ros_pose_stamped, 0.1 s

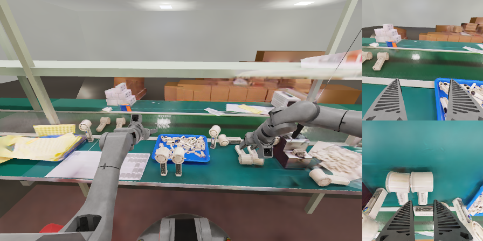R 399 -350 94, 58 -3 -81, 5 100 -1, 52. L 513 221 145, 90 -2 -44, -2 -100 2, 119. Base. Camera -240 26 605, 89 -2 -46, -2 -100 0
right_pose: {position: {x: 0.3994, y: -0.3498, z: 0.0941}, orientation: {x: 0.023, y: 0.952, z: -0.011, w: 0.306}}
right_gripper: {position: 0.0516}
left_pose: {position: {x: 0.5128, y: 0.2205, z: 0.1454}, orientation: {x: 0.849, y: -0.001, z: 0.528, w: 0.013}}
left_gripper: {position: 0.1186}
base: {forward: 0.0000, left: 0.0000, turn_left: 0.000}

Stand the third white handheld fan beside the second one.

right_pose: {position: {x: 0.4117, y: -0.3521, z: 0.0865}, orientation: {x: 0.019, y: 0.950, z: -0.009, w: 0.310}}
right_gripper: {position: 0.0509}
base: {forward: -0.0001, left: -0.0001, turn_left: 0.000}
